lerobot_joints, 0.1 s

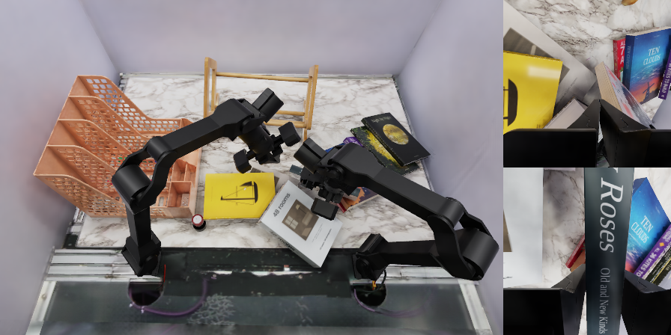R joints 46 71 57 -72 24 -20, 190 -213 138, 33 -25 -91, 83 -38 40, 20. L joints -47 107 93 -52 19 -68, 262 -54 154, 2 -50 -87, 29 -83 48, 0. Camera -169 17 853, 50 0 -87, 1 -100 1
{"right_j1.pos": 45.6, "right_j2.pos": 71.1, "right_j3.pos": 56.7, "right_j4.pos": -72.0, "right_j5.pos": 24.0, "right_j6.pos": -19.7, "right_grip.pos": 24, "left_j1.pos": -46.6, "left_j2.pos": 107.1, "left_j3.pos": 92.7, "left_j4.pos": -52.1, "left_j5.pos": 19.0, "left_j6.pos": -67.6, "left_grip.pos": 0}

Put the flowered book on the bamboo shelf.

{"right_j1.pos": 44.9, "right_j2.pos": 71.4, "right_j3.pos": 57.3, "right_j4.pos": -72.1, "right_j5.pos": 23.9, "right_j6.pos": -20.5, "right_grip.pos": 0, "left_j1.pos": -46.2, "left_j2.pos": 105.9, "left_j3.pos": 92.2, "left_j4.pos": -53.2, "left_j5.pos": 19.2, "left_j6.pos": -67.2, "left_grip.pos": 0}
